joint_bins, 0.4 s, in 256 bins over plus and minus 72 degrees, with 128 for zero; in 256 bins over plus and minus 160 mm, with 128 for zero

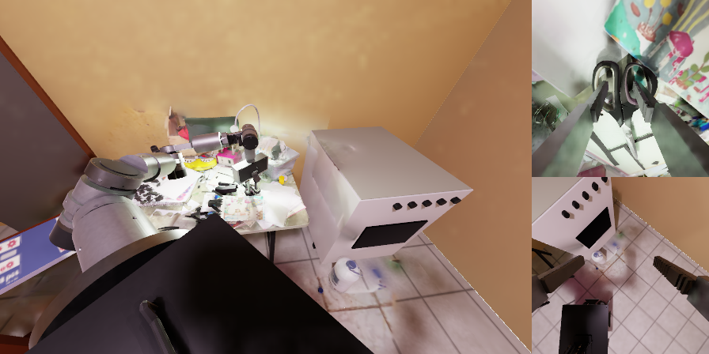R joints 166 -87 -75 -93 -13 137 -22, 597 -381 274, 50 0 -87, -1 -100 0, 92. L joints -132 -45 140 -98 -58 96 59, 521 470 25, 0 0 -100, -99 15 0, 32. Torso joints 584. Base. Head 42 42. Camera 128 40 620, 56 49 -66, 66 -75 0

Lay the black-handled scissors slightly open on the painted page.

128 128 128 128 128 128 128 255 128 128 128 127 129 127 128 0 128 128 128 128 128 128
